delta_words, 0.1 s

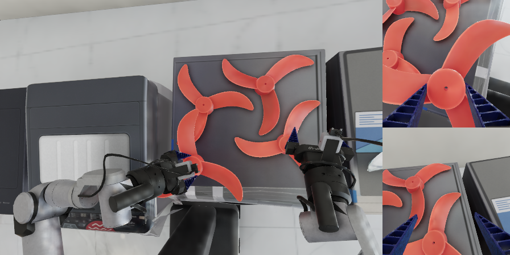R 228 732 30, 7 62 78, 99 1 -10, 103. L -144 719 -81, 53 83 17, 29 1 -96, 66. Camera 894, -20 98 6, 98 20 0

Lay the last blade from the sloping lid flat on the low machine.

R right 0 open 1 L right 30 down 15 near 1 tipnear 1 cw 1 close 40
